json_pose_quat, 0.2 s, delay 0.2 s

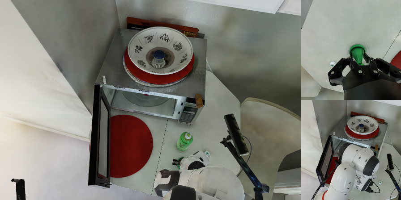R 390 -218 35, 23 -8 -97, 34 94 0, 44. Camera 252 -11 1028, 49 -7 -87, -13 -99 0
{"arm": {"position": [0.390, -0.218, 0.035], "rotation": [0.123, 0.169, 0.978, -0.022], "gripper": 0.044}}

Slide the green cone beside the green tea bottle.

{"arm": {"position": [0.392, -0.217, 0.035], "rotation": [0.123, 0.172, 0.977, -0.021], "gripper": 0.005}}
